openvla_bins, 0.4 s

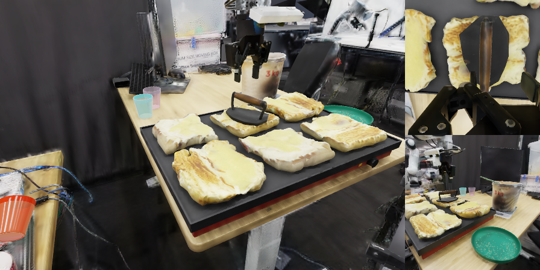R 127 -166 664, 1 88 47, -87 24 -43, 62. Camera 382, -2 -87 -48

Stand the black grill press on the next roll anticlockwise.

128 128 128 128 128 129 179
